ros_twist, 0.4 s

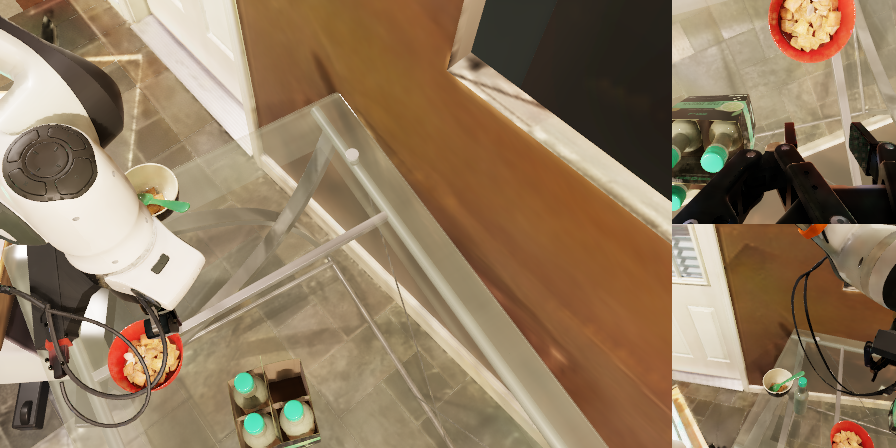R 504 -306 239, 1 -2 -100, -24 97 -2, 44. Camera 708 -571 971, 3 45 -89, 100 -6 0

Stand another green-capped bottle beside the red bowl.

twist: {linear: {x: 0.078, y: -0.121, z: -0.007}, angular: {x: 0.00, y: 0.00, z: 0.00}}
gripper: {position: 0.044}
